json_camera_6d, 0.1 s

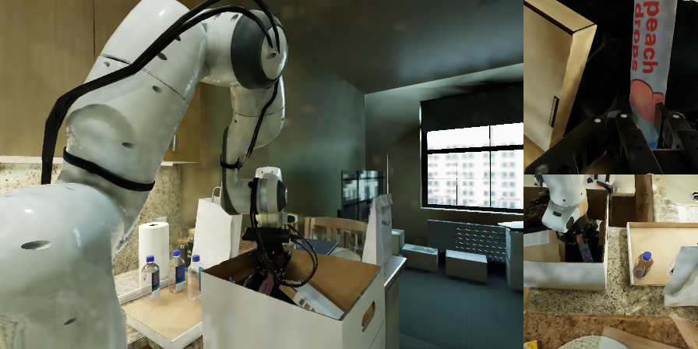R 29 325 783, 2 100 2, -97 1 25, 25. Camera 514, -1 -100 0
{"arm": {"position": [0.029, 0.325, 0.783], "rotation": [-0.245, 0.025, -0.969, -0.969, 0.014, 0.245], "gripper": 0.025}}

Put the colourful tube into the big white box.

{"arm": {"position": [0.029, 0.323, 0.782], "rotation": [-0.246, 0.025, -0.969, -0.969, 0.015, 0.246], "gripper": 0.000}}
